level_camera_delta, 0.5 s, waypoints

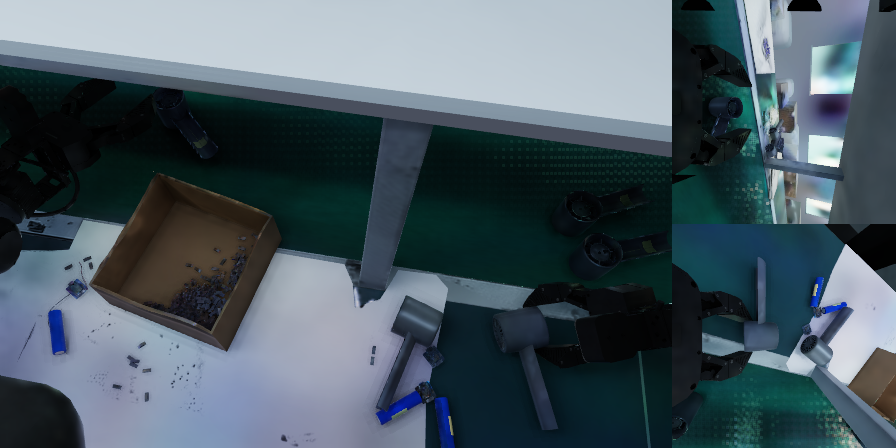R 304 731 199, -37 91 17, -17 -25 95, 59. L -342 641 579, 47 18 86, 88 0 -48, 82. Camera 770, 0 89 45, 100 0 0

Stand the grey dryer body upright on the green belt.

R453464627531463459459 L500501500500500499499
